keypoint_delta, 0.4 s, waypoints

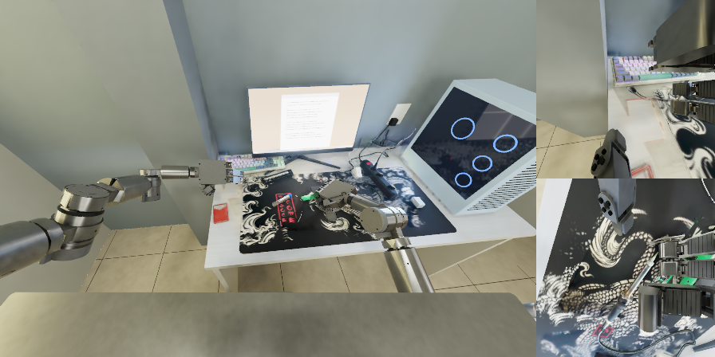R 272 658 440, 20 96 -19, -2 -19 -98, 58, tips -60 -58 142, -73 -123 140, -51 -144 139, -6 -90 64. L -198 611 556, -22 90 38, 82 -4 57, 94, tips -60 62 142, -80 167 130, -58 193 128, -11 105 32. Base. Camera 686, 1 72 69, 100 -1 0

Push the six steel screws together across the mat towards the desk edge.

R492501494499500509517498501t500500500i500499500r500500500 L500500500504500503496500497t500501500m500500500r500500500 B500500500
